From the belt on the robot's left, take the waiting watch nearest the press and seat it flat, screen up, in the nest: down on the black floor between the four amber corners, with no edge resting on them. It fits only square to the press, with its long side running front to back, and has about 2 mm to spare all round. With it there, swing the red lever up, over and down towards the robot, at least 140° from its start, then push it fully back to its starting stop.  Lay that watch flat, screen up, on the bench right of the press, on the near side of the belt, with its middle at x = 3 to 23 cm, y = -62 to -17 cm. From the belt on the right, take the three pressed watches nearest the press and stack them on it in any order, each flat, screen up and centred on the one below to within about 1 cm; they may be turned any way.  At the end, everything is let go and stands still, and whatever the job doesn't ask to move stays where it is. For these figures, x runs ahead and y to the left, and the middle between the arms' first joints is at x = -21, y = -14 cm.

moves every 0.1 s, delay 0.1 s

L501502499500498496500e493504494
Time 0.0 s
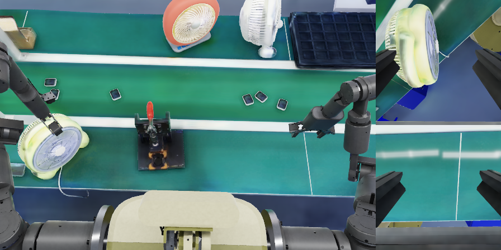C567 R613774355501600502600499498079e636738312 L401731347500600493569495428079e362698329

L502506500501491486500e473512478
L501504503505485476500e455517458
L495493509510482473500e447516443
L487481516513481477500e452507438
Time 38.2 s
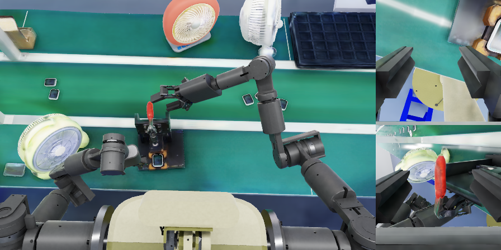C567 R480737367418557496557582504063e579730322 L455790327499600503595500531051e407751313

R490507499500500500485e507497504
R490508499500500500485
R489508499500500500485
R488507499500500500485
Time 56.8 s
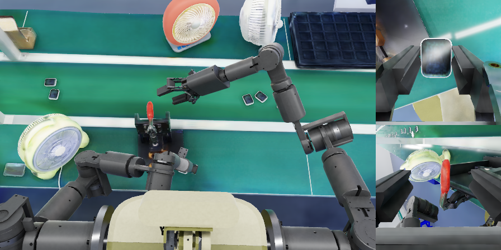C567 R486730370418557496557582505065e595720330 L506793331516596521592493460036e430739319

L531525504505521503490e512483508
L522520505504516503490e510486506
L512512504502509502490e506491503
L504504502e501497501
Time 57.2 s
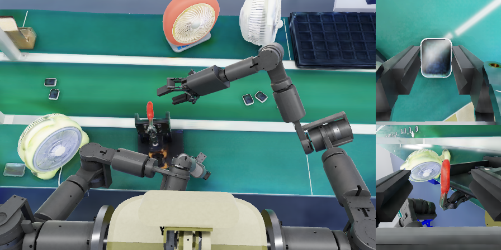C567 R486730370418557496557582505065e595720330 L518803332518596522576500435036e434733322

hold
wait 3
L500500499
L501501499501500499490
L501502500
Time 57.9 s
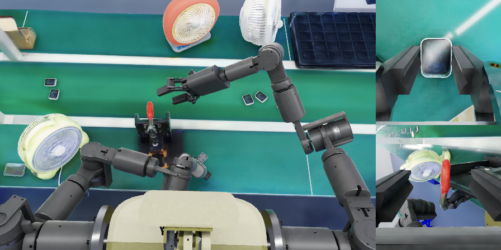C567 R486730370418557496557582505065e595720330 L519803333518596522576501435036e435732323

L500502500
L500502500
L500503499e499494504
L500503499e499493505
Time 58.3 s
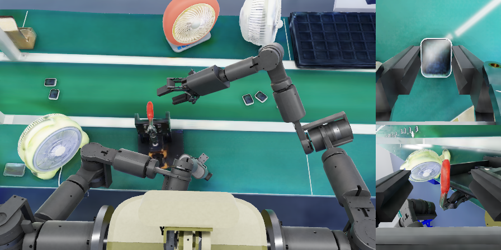C567 R486730370418557496557582505065e595720330 L519804332519596523575501434036e435732322

L499502501
L500500500
L500500500
hold
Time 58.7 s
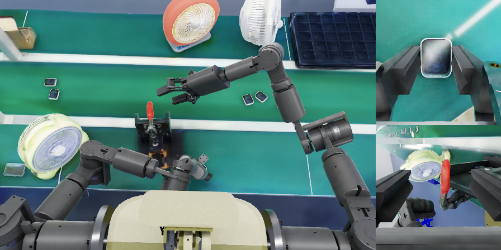C567 R486730370418557496557582505065e595720330 L519804332519595523575501434036e434731323

hold
L500500500500500500519
L500500500500500500519
L500500500500500500516
L500500500500500500505
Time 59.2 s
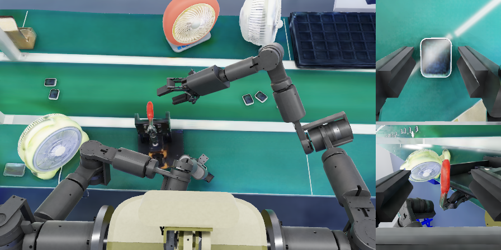C567 R486730370418557496557582505065e595720330 L520805332519595523575500434052e434731324

hold
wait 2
L497492499498498501500
L493485497496495503500
L484480495496494503500
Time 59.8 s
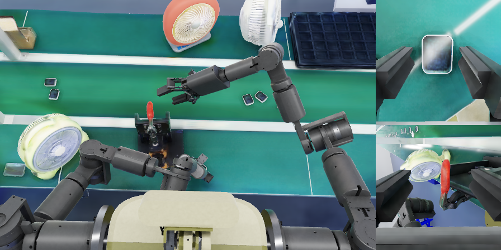C567 R486730370418557496557582505065e595720330 L518803331517596521577500436052e434730324

L478477491496495502500
L486487495498498502500
L497497500e499493504
Le499495503
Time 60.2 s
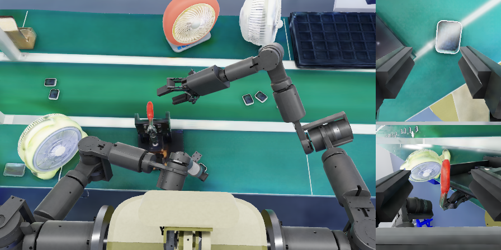C567 R486730370418557496557582505065e595720330 L512796329513598518580500440052e434727326

hold
hold
hold
L487498498498500501500e491503501
L456493494494501504500e470510504
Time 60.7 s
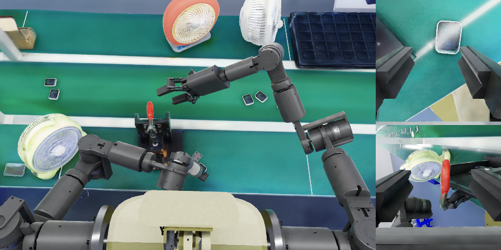C567 R486730370418557496557582505065e595720330 L511796329513598517580500440052e432727327

L423487492490504506500e449516503
L405482492490505507500e437519500
L410483493493505506500e443515495
L439489496496503504500e461509495
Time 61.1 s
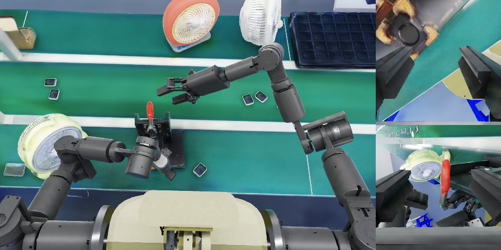C567 R486730370418557496557582505065e595720330 L478789327504600505576500435052e414732328

L476496499e485503497
L496500500
hold
hold
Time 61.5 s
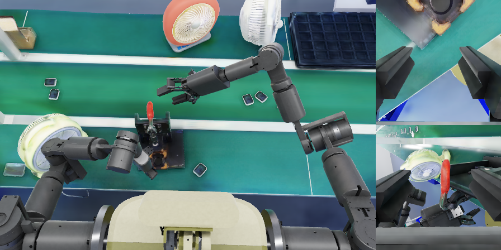C567 R486730370418557496557582505065e595720330 L467788327501600502576501435052e405734327

hold
R504513505499502496500e502500500
R517546519497509486500e505497501
R540584536495517474500e511494503
R572608550496524465500e515490504
R607611560499530459500e518489504
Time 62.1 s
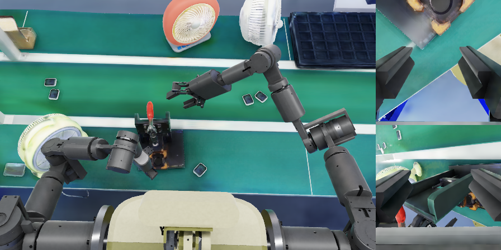C567 R499756380437578505577562486065e598718331 L467788327501600502576501435052e405734327

R637596564504533457500e518487504
R585548537504518476500e511492502
R589529534506516478500e510492502
R628529545510524469500e513488503
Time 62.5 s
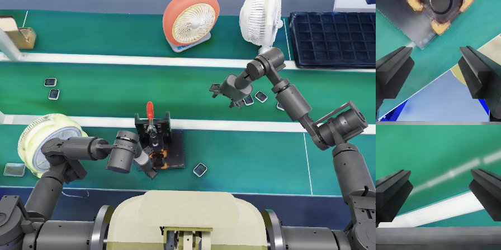C567 R545790400488597522586521454065e605714332 L467788327501600502576501435052e405734327

R624515539510521471500e513489502
R575501523507512483500e508493501
R526498509503504494500e504498500
R504499502
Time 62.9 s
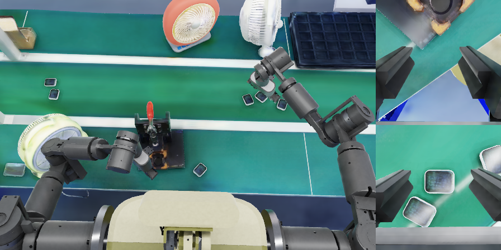C567 R587795413527591530575500434065e608711333 L467788327501600502576501435052e405734327

hold
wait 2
R500510501e497506498
R499529502500502500500e489516496
R499533500500503500500e486517495
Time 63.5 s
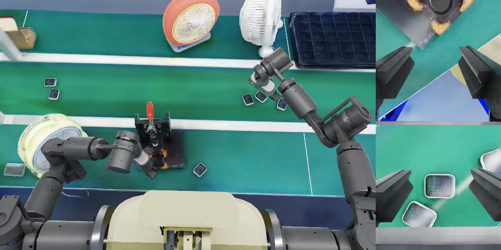C567 R587798414528591531575500433065e607712332 L467788327501600502576501435052e405734327

R498517498e494509497
R499503499
hold
hold
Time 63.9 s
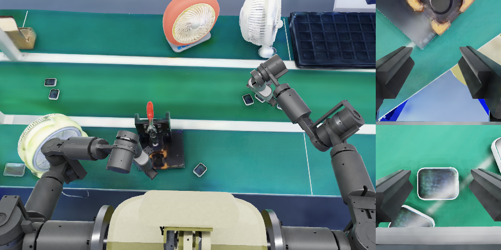C567 R587806413528591529573499432065e604716331 L467788327501600502576501435052e405734327

hold
R499500500500500500492
R498499500500500500492
R498499500500500500485
R498499500500500500485
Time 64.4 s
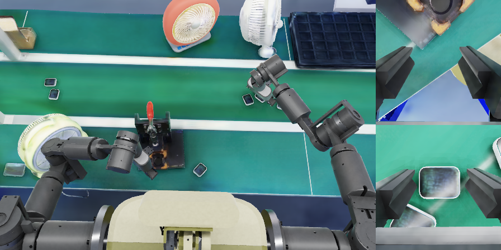C567 R586805413528591530574499432056e604716331 L467788327501600502576501435052e405734327

R498499500500500500485
R499500500500500500485
R499500500500500500485
R500500500500500500492
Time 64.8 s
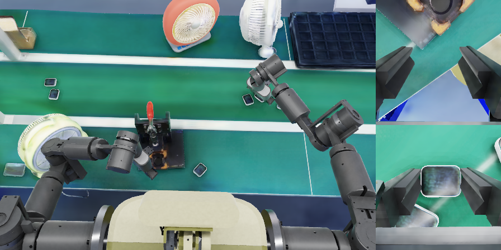C567 R585805413528591530574499432045e603716331 L467788327501600502576501435052e405734327

R500500500500500500492
R500500500500500500492
hold
hold
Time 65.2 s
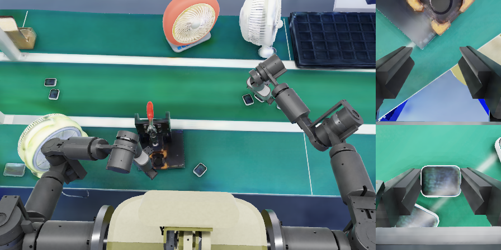C567 R585805413528591530574499432045e604716331 L467788327501600502576501435052e405734327

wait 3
R501491500502497499490
R502482499504494498490
R506477495504493498490
R509475492504493498490
R506486495503496499490
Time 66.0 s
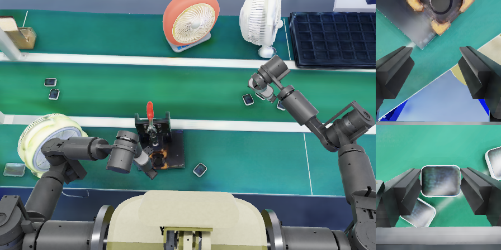C567 R585797412527589537579502439045e612716331 L467788327501600502576501435052e405734327

R503497499
hold
hold
hold
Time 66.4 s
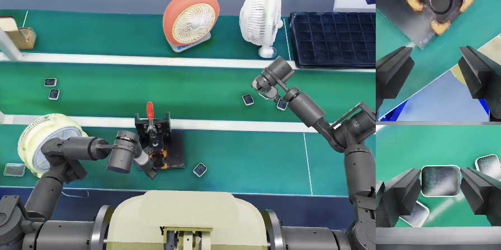C567 R587794411527588539580502440045e616715330 L467788327501600502576501435052e405734327

R488499497500497500490e495499501
R456497487500489500490e488499502
R418496468500479501490e480499502
R393496446500470502490e475498502
R389497422499464501490e471497502
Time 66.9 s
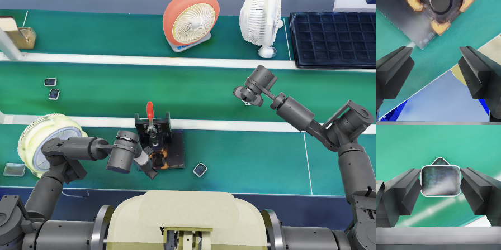C567 R562793401516588544592503461045e610715331 L467788327501600502576501435052e405734327

R399500402497462500490e468497501
R420503393496464498490e468496500
R446505399497468497490e472495499
R470505418498474497490e479496499
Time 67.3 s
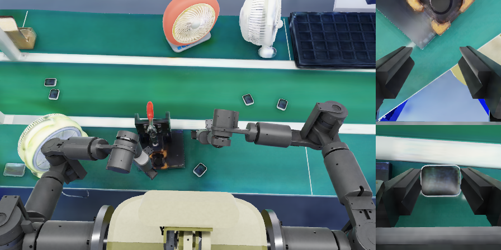C567 R521793360492590543599502514045e598714332 L467788327501600502576501435052e405734327

R487503450498485498490e488497499
R496501482499495499490e496499500
R500500497
hold
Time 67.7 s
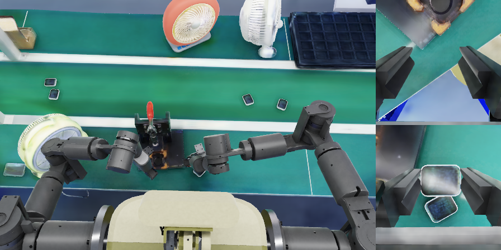C567 R515795342486591538594500533045e593713331 L467788327501600502576501435052e405734327

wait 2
R504509491e501508498
R510523472e501522493
R511524467e500524492
R505511483e500512496
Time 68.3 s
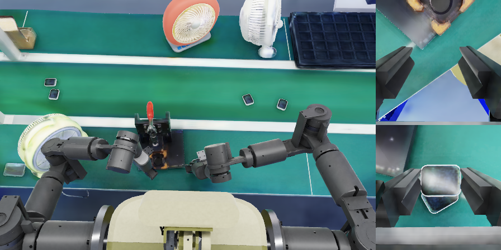C567 R518800335487591539595500532045e593717330 L467788327501600502576501435052e405734327

R501502496
hold
hold
hold
R500500500500500500518
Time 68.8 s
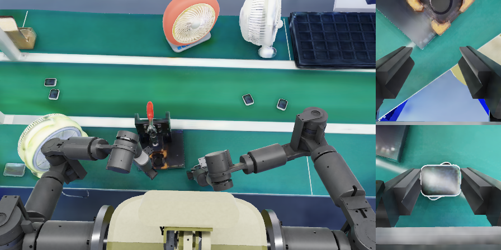C567 R518802332487591539594499533045e593720329 L467788327501600502576501435052e405734327

R500500500500500500518
R500500500500500500515
R500500500500500500505
hold
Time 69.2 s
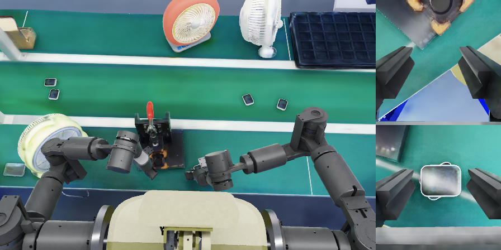C567 R518802332487591539594499533060e593719329 L467788327501600502576501435052e405734327

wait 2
R501492504496497499500
R502484508493494499500
R505479520492494499500
R508477529491494498500
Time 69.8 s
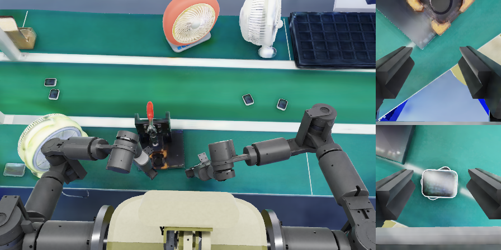C567 R519797335486595529591501541060e597715331 L467788327501600502576501435052e405734327

R505486519495497499500
R501496505
hold
hold
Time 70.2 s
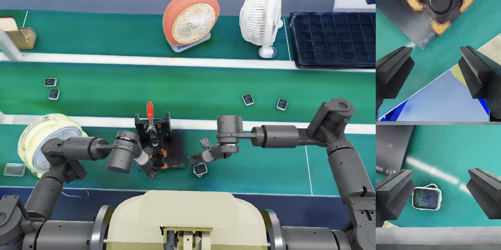C567 R520792342486596525591502542060e602710333 L467788327501600502576501435052e405734327

hold
R502502504e502500500
R508506517e509497501
R516509533499501499500e518494502
R525511549e524492501
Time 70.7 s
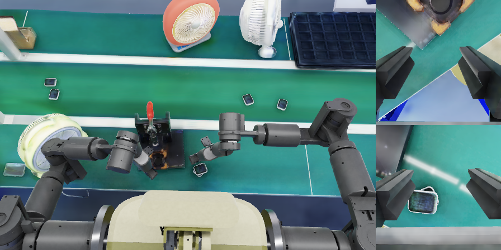C567 R522794346485596524590503544060e605710333 L467788327501600502576501435052e405734327

R533511562500503500500e531490500
R543508573501504501500e535488499
R552504580503505503500e537487497
R558499582505506503500e536487495
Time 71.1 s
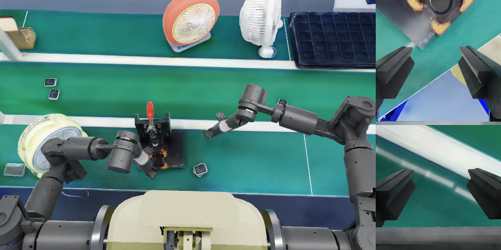C567 R538798374486596526591503541060e617705332 L467788327501600502576501435052e405734327

R562494577507506502500e531488494
R559490566508505501500e527490494
R550490551506504501500e521492494
R531494529504503501500e512495496
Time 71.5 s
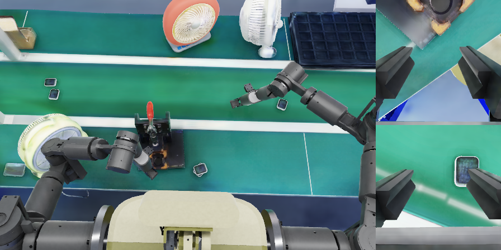C567 R567795407486592537594500535060e630701330 L467788327501600502576501435052e405734327

R511497510e505498498
R502499502
hold
hold
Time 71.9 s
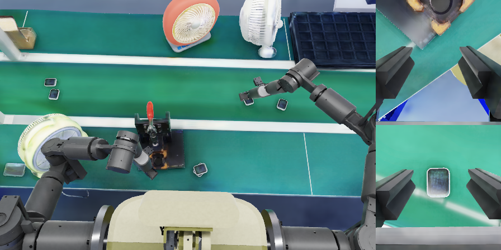C567 R571795409487591539594500533060e632701329 L467788327501600502576501435052e405734327

hold
R499510500e497505500
R497529500e492515500
R497533498e492518500
R499517498e496509500
R500503500
